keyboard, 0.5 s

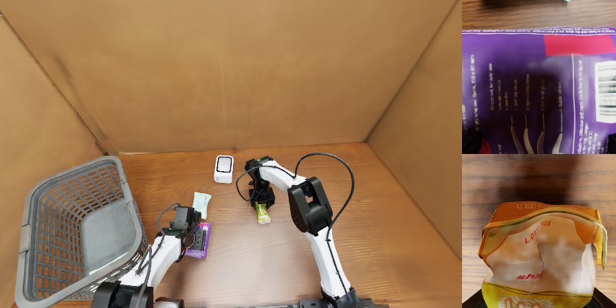R 117 825 426, 3 98 -19, 99 -1 10, 53. L -164 806 283, 4 94 34, 99 0 -11, 71. Camera 851, -2 74 67, 100 2 0

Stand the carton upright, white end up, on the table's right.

R> a1 x9 L> a1 f1 x8
